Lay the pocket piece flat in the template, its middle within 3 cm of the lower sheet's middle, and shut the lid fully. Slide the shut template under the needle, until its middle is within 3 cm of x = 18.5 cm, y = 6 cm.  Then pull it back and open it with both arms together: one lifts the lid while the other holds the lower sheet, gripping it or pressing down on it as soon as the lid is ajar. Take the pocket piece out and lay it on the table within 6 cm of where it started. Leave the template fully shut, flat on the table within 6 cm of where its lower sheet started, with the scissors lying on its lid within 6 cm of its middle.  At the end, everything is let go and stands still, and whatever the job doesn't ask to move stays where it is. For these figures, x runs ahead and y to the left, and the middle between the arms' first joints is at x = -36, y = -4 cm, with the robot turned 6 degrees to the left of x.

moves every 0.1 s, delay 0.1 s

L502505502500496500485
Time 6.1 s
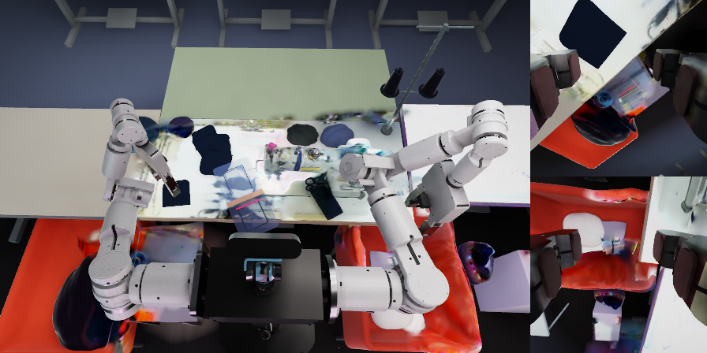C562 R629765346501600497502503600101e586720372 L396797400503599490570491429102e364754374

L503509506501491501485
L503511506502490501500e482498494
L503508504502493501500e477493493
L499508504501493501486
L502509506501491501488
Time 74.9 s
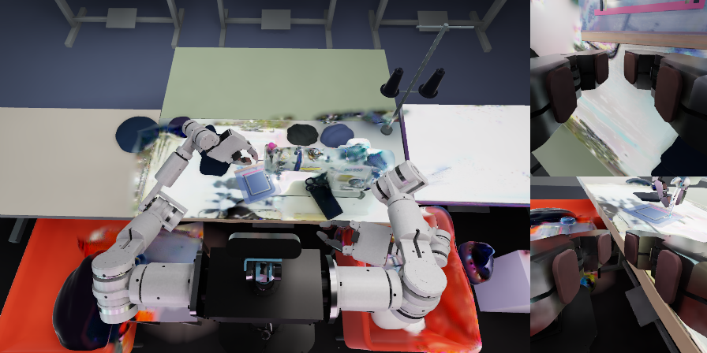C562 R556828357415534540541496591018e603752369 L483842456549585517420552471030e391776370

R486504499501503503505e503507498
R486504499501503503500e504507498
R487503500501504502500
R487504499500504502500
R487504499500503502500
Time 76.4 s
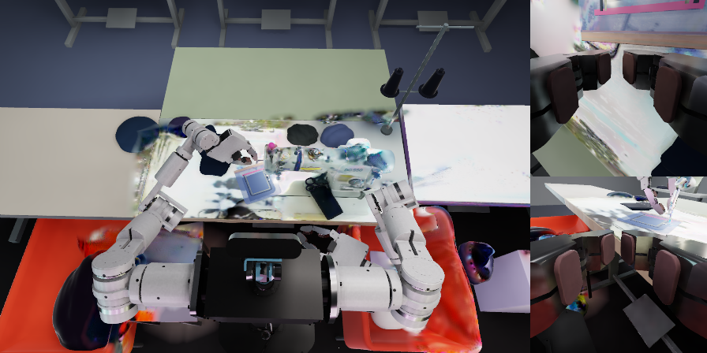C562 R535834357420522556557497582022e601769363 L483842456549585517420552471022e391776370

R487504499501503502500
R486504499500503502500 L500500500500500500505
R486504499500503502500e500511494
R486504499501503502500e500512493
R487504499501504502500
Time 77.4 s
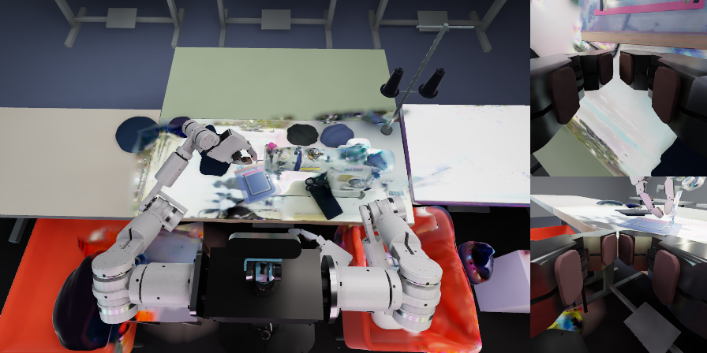C562 R522838357426515566566499575017e596781356 L483842456549585517420552471028e391776370

R492502499500502501500
R492502499500502501500
R493502500
R494502499500502501500
R495501500 L500500500500500500505
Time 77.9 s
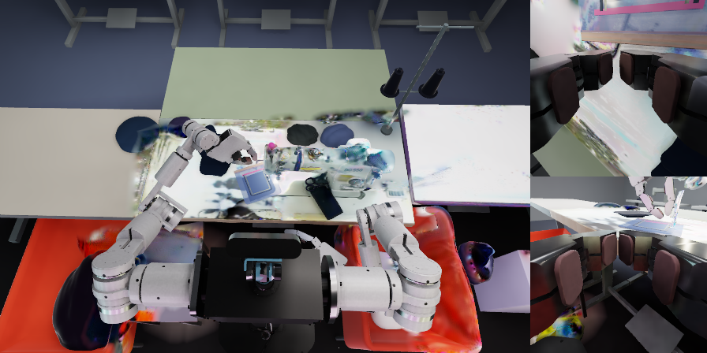C562 R518839357428513568569500573017e594784353 L483842456549585517420552471029e391776370

R495501499500501501500
R496501500
R496501500501501501500
R496501500 L500500500500500500505
R497501499
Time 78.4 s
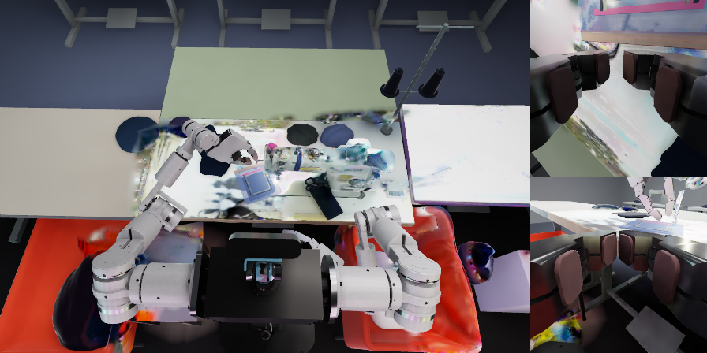C562 R516840357429511570570500571017e592786352 L483842456549585517420552471030e391776370

R497501499500501500500
R497501500
R497501500 L500500500500500500505
R498501500500501501500
R498500499
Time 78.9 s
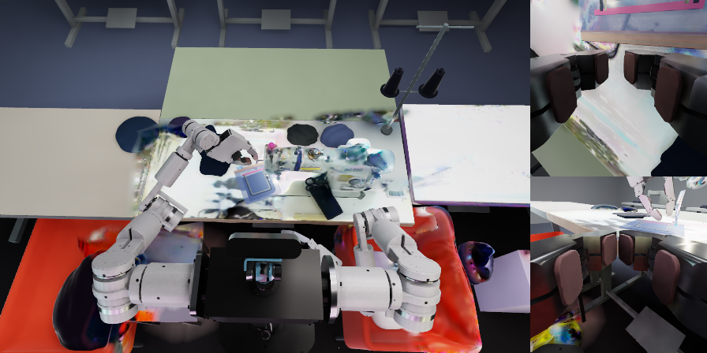C562 R514840357430511571571500570017e591787351 L483842456549585517420552471030e391776370

R498500499
R498501500
R498501500 L500500500500500500505
R497500500500501501500
R497501500
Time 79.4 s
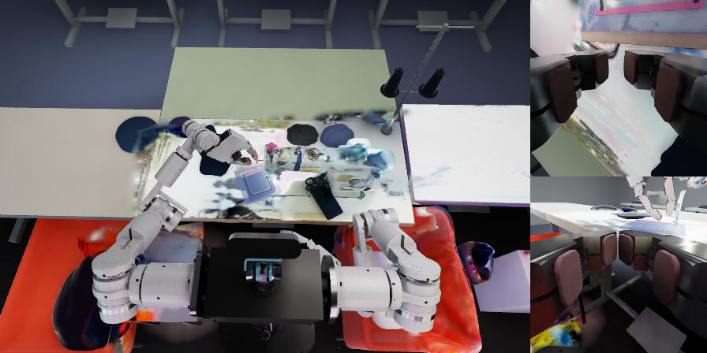C562 R513840357431510571572501570017e591788350 L483842456549585517420552471027e391776370

R498501500
hold
hold
hold
hold
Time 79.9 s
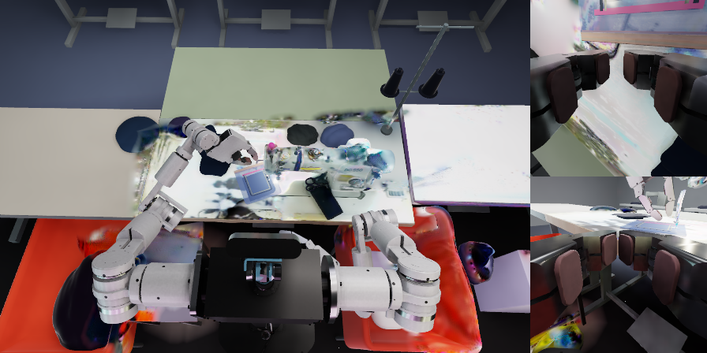C562 R512841357431510571572501570017e590788349 L483842456549585517420552471023e391776370

hold
L500500500500500500506
hold
hold
hold
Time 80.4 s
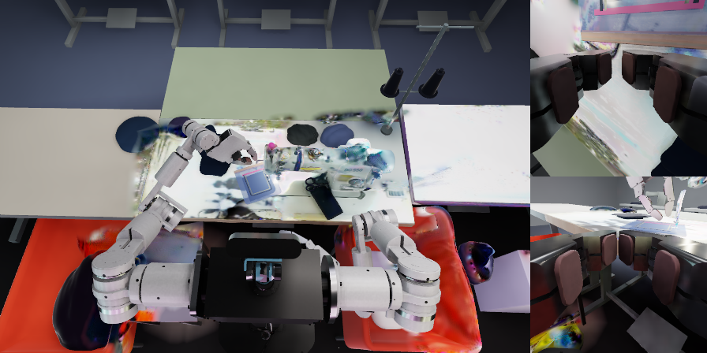C562 R512841357431510571572501570017e590788349 L483842456549585517420552471021e391776370

L500500500500500500505
hold
hold
hold
L500500500500500500505
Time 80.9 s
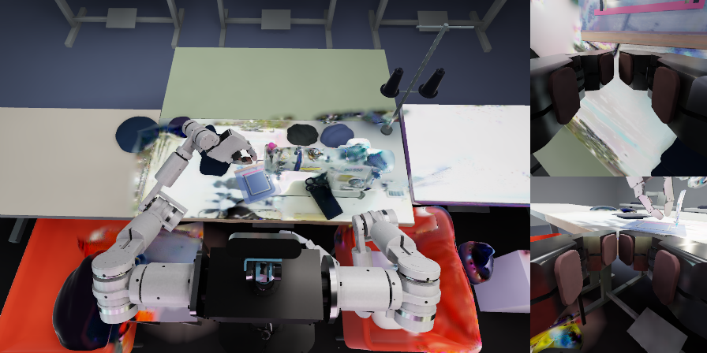C562 R512841357431510571572501570017e590788349 L483842456549585517420552471025e391776370

hold
hold
hold
hold
L500500500500500500505
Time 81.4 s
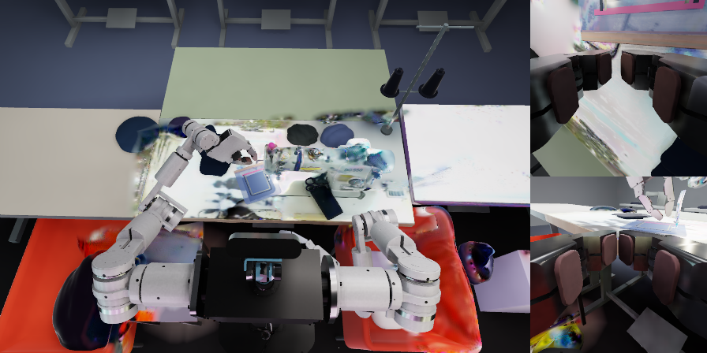C562 R512841357431510571572501570017e590788349 L483842456549585517420552471030e391776370

hold
hold
hold
hold
hold
